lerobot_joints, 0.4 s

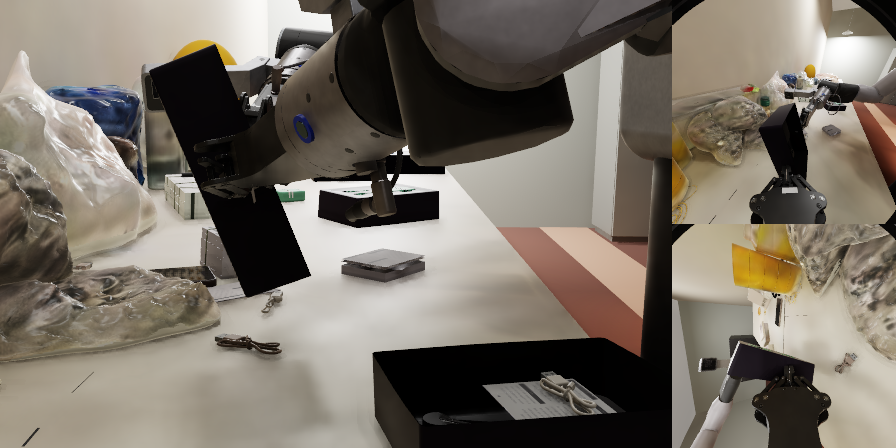R joints 19 23 -30 -93 118 39 -28, 467 51 151, 36 85 -39, -6 -39 -92, 0. L joints -51 62 76 -73 -64 -13 -59, 468 190 163, 24 -91 -32, -96 -28 7, 0. Camera 497 713 228, -17 -97 -18, -99 17 0
{"right_j1.pos": 19.3, "right_j2.pos": 23.0, "right_j3.pos": -30.2, "right_j4.pos": -92.6, "right_j5.pos": 117.6, "right_j6.pos": 39.3, "right_j7.pos": -28.4, "right_grip.pos": 0, "left_j1.pos": -50.7, "left_j2.pos": 61.9, "left_j3.pos": 75.9, "left_j4.pos": -73.0, "left_j5.pos": -63.8, "left_j6.pos": -12.8, "left_j7.pos": -59.2, "left_grip.pos": 0}

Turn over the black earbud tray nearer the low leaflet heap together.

{"right_j1.pos": 24.3, "right_j2.pos": 12.1, "right_j3.pos": -32.6, "right_j4.pos": -86.4, "right_j5.pos": 123.9, "right_j6.pos": 29.3, "right_j7.pos": -42.9, "right_grip.pos": 0, "left_j1.pos": -51.8, "left_j2.pos": 61.2, "left_j3.pos": 75.8, "left_j4.pos": -66.7, "left_j5.pos": -69.0, "left_j6.pos": -2.8, "left_j7.pos": -61.7, "left_grip.pos": 0}
